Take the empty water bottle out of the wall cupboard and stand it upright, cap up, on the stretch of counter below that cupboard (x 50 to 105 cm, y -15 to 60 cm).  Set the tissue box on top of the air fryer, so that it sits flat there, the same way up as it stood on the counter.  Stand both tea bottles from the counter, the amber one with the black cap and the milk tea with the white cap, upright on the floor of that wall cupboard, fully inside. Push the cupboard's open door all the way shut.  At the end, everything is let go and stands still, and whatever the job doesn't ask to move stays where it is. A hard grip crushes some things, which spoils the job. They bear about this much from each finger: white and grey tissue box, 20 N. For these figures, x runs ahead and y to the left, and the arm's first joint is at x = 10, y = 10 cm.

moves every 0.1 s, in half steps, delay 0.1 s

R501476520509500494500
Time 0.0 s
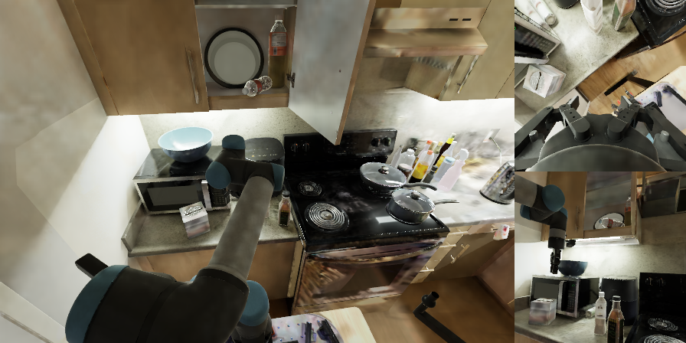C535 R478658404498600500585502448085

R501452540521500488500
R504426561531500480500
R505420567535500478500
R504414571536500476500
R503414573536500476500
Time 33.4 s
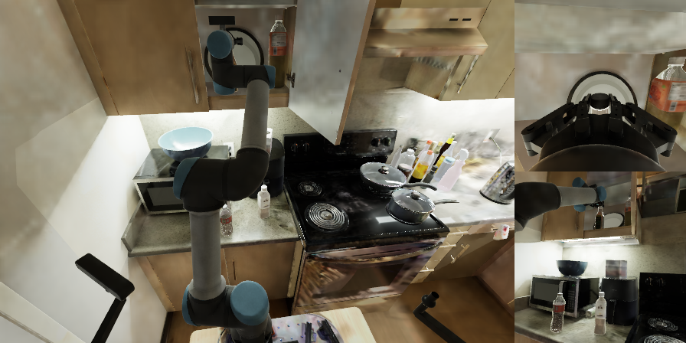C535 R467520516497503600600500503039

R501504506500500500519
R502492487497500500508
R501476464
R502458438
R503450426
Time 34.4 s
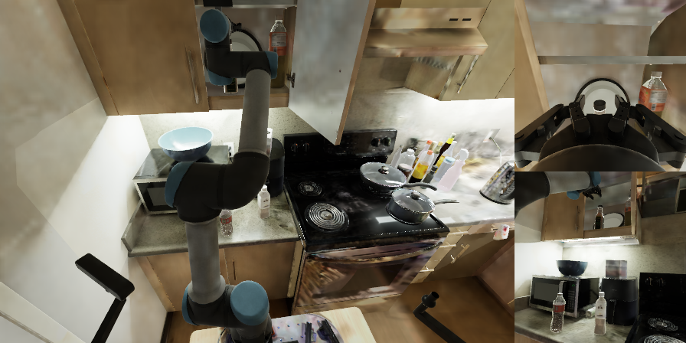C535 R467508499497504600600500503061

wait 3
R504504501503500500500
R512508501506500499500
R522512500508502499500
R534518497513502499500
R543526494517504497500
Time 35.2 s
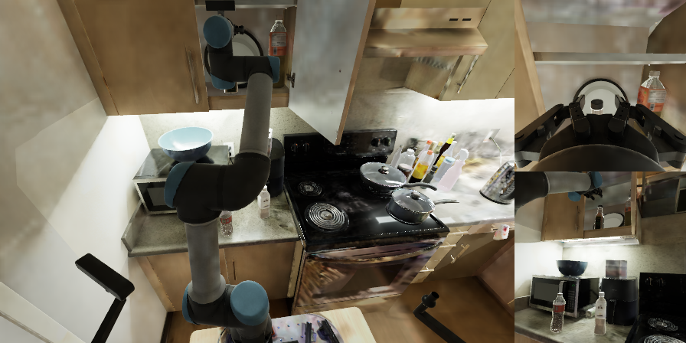C535 R470510500498500600600500502061

R551536487519502497500
R553544476522504496500
R556554466523504494500
R551560455525504493500
R548564445523504492500
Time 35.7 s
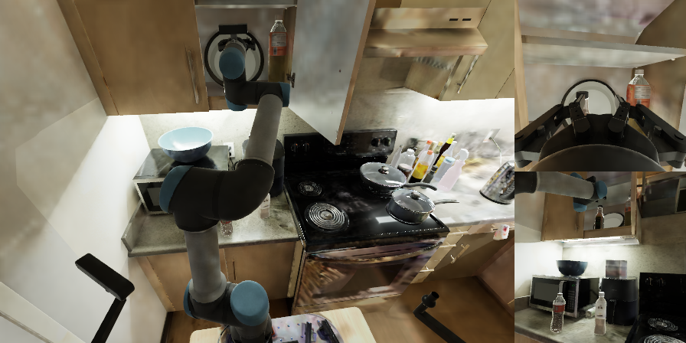C535 R481520496500484599600496499061

R542566439523504492500
R536564437520504492500
R528560439518504491500
R519552445515502493500
R512542455512502494500
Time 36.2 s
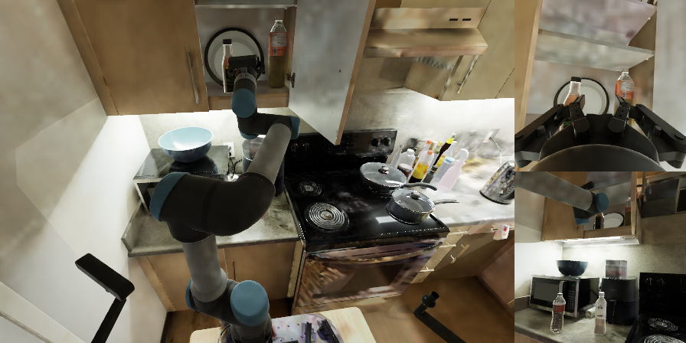C535 R490534483502468595599490495061

R506526470508500496500
R503512485
R501502496
hold
hold
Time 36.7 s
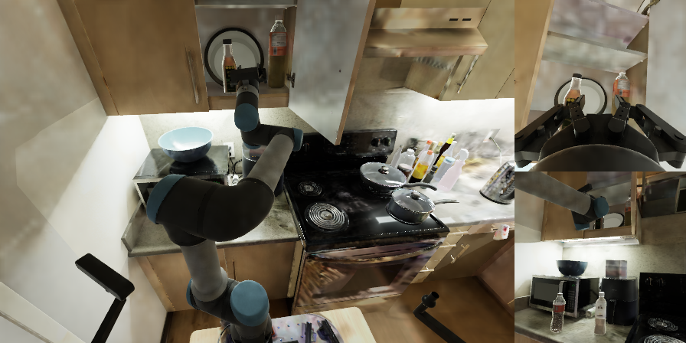C535 R491539478501464593599488494061

hold
R504514505497502500500
R518556523494502501500
R537620545492502501500
R553686564486502502500
R565740565482502505500
R568780552479504505500
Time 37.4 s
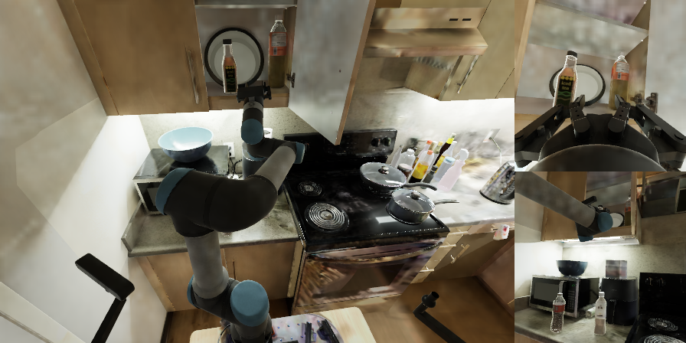C535 R498562485503469595599489493061

R567806527478504507500
R542702510485504504500
R535702488484502506500
R527718465483502507500
R527788433476504510500
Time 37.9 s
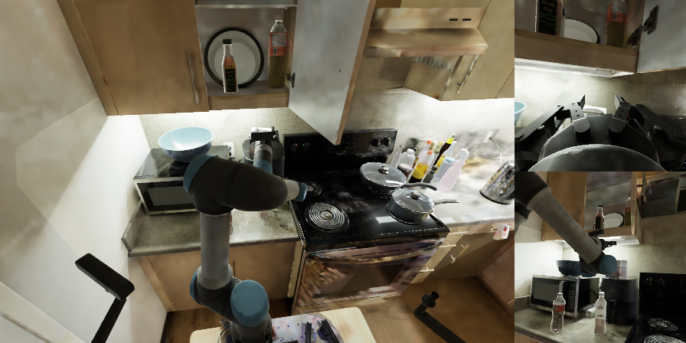C535 R509615489506483598599492492061

R512752413479504510500
R497712403479504510500
R487670403482502509500
R481630411484502509500
R482590431490502508500
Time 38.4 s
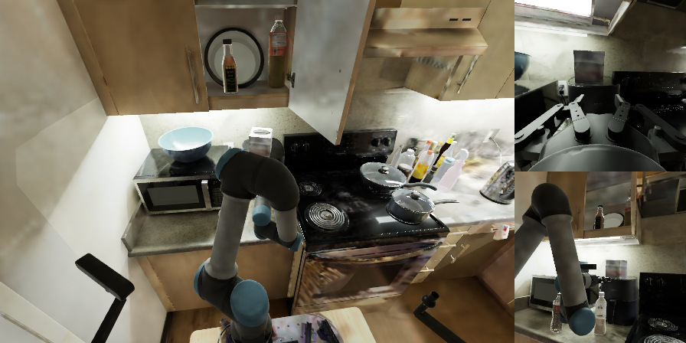C535 R510665469509499600600498491061

R488552458492502504500
R495524482
R501508496
hold
hold
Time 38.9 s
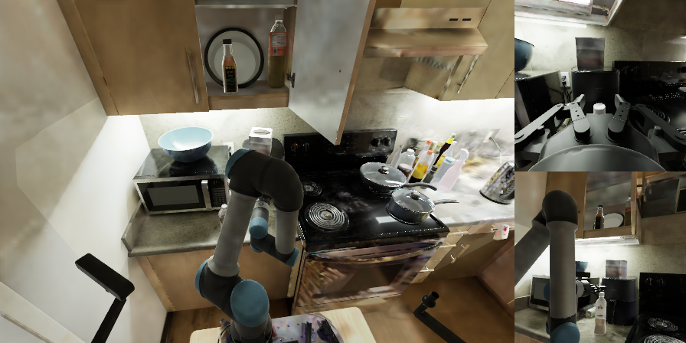C535 R508674461510504599599500490061

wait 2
R501510506
R501516513
R500524517
R500524517
R500524517
R501524520
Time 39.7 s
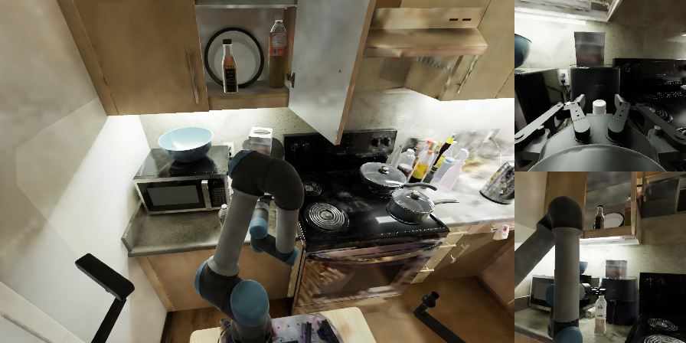C535 R508678464510504599599500490061

R501522520502500501483
R500522517502500501483
R501518516500500500484
R501518516
R499510512500500500460
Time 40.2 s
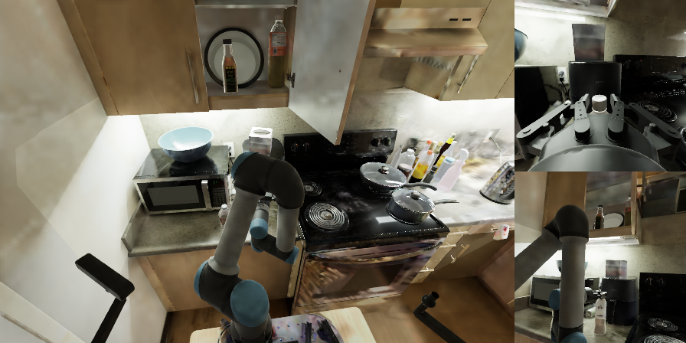C535 R508683468510504599599500490045

R498504506500500500460
R499500502500500500460
R500500503500500500471
R499474502500500500472
R500450500500500500472
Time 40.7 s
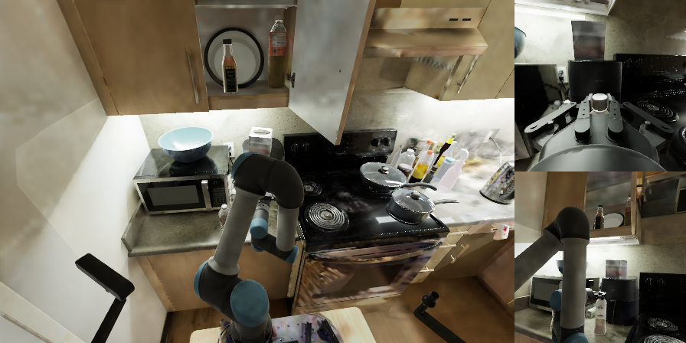C535 R508684469510504599599500490028

R500428500
R500428500
R500452500
R498478499
hold
